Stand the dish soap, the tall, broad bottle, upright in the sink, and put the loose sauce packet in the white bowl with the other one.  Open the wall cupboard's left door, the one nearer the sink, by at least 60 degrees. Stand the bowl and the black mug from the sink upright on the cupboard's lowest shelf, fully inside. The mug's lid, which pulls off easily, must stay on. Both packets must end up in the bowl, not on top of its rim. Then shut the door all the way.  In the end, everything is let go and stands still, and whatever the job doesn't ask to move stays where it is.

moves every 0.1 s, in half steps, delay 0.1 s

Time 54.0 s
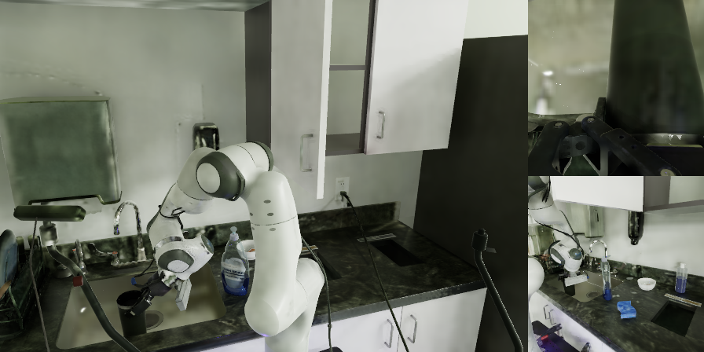C517 R387698519425566497504499400085e482564472

R502414499
R505376497
R515340490
R524318482504502502490
R530360473
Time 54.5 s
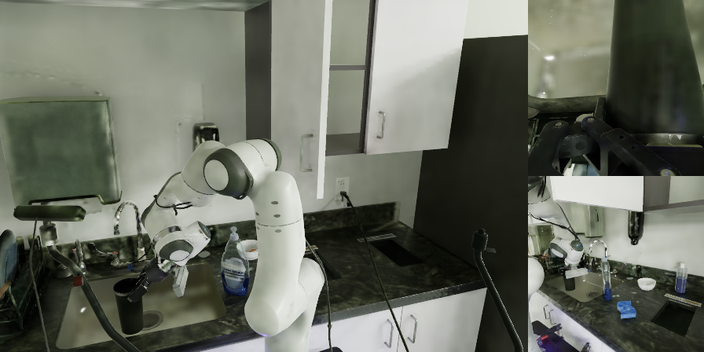C517 R384684521425566495505498400085e488561467

R544366457
R556372450503498501490
R565364441503496498490
R570348435503496501490
R558382443
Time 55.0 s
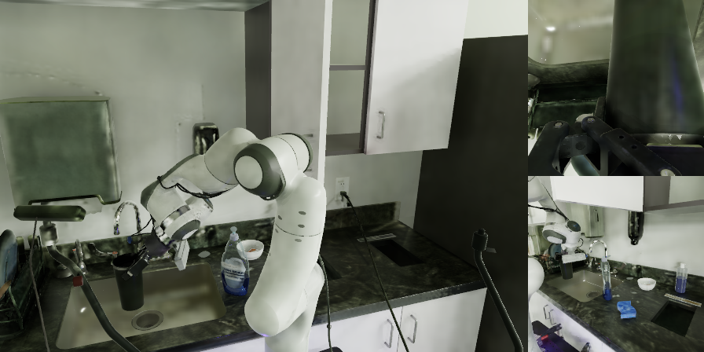C517 R389660517425566494508499400085e506556454

R565382439502496503490
R571384437501496502490
R576372434501494502490
R577356431502494503490
R580348429503494505490
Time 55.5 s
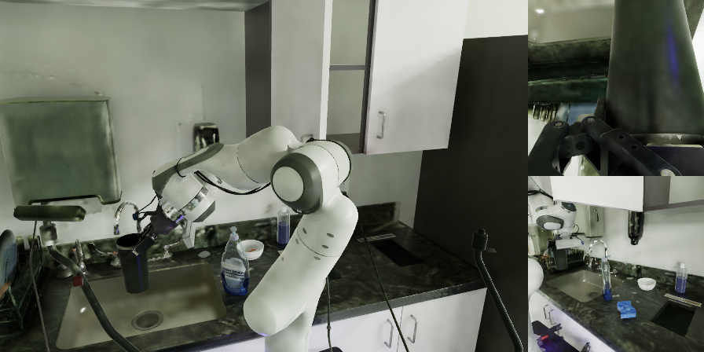C517 R397639508426566489513498401085e525558439

R581348426503496505490
R582352428505498504490
R581356431505498504490
R584358434
R583356437503502505490
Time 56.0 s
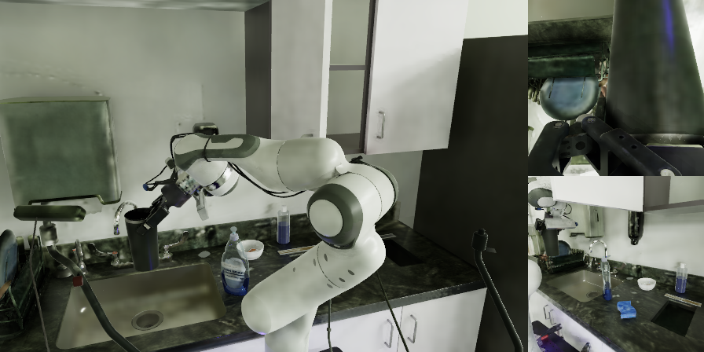C517 R411614497427567485518498402085e542568421

R588356441503504505490
R592356443502506506490
R596360442502510506490
R601364442503512508490
R606370443503514508490
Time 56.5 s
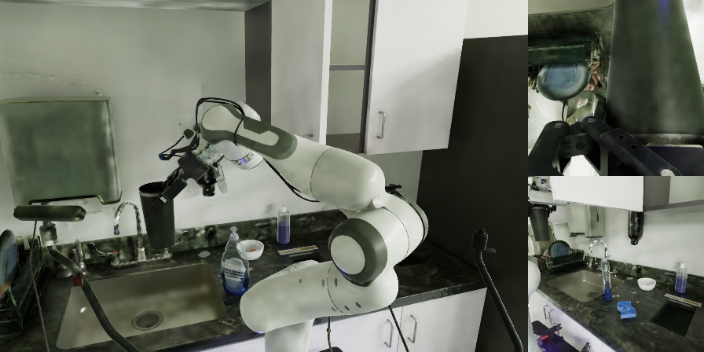C517 R428588485427567487516498401085e551581408

R609374444504516507490e535574451
R613380443504518507490
R614382445503520508490
R619388444503522508490
R621394448503524508490
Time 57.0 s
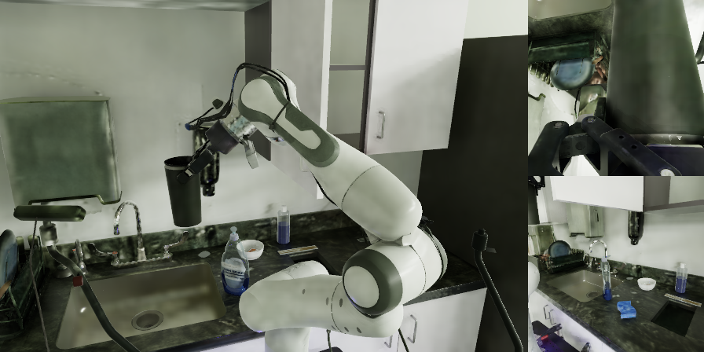C517 R447571476426567494506498400085e556591400

R610408457504524507490
R599422465504522507490
R587432472504518507490
R559448481503512508490
R558452484503512508490
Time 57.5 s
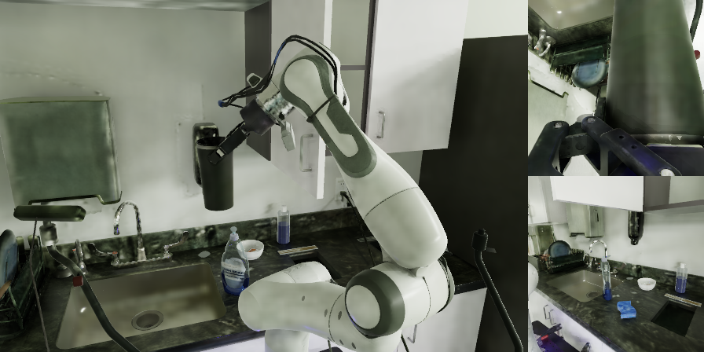C517 R468558469426567505493499400085e557598395

R564454485502512506490
R576450484503514505490
R561456484504512507490
R566456484505512508490
R570460486504514507490
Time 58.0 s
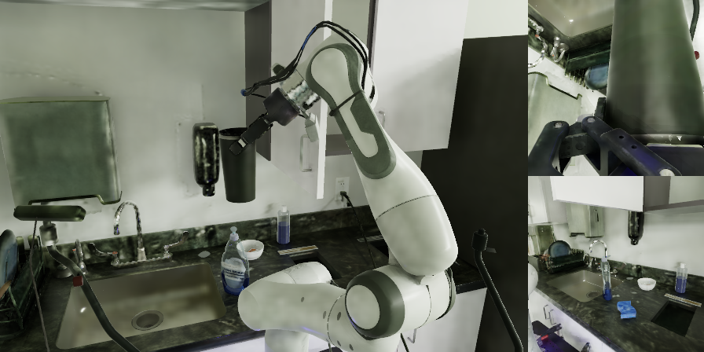C517 R482551467427567511484499401085e557600394

R580460487504514507490
R562464489504512507490
R566464491504512507490
R568468494504512507490
R579468497506512506490
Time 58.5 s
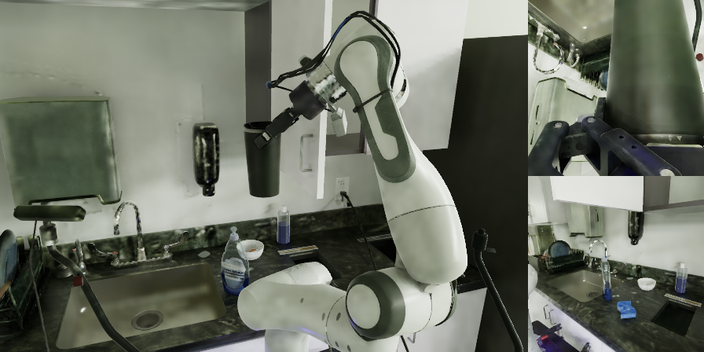C517 R496548466428568517476498403085e558601394

R562470496506510506490
R563472497506510506490
R567474500506510506490
R576476503506512506490
R559476502506508506490
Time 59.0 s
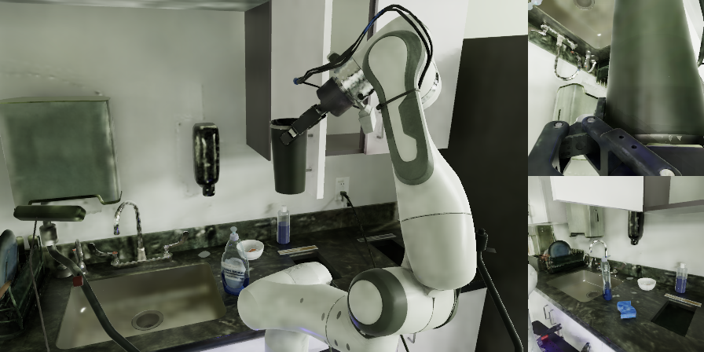C517 R511546466430568523468499405085e558601394

R562478503506508506490
R564478506506510506490
R575478509506510506490
R556478509506508506490
R559478517508506505490
